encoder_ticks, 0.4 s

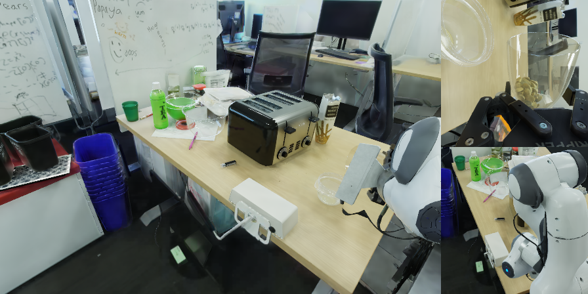R joints 9 18 3 -162 -106 112 -84, 360 -137 141, 44 -82 -38, 6 -39 92, 77. Camera 238 504 512, 66 -53 -54, -62 -79 1
2149,2256,2078,209,839,3325,1091,77

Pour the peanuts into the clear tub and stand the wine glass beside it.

2150,2289,2057,239,816,3326,889,37
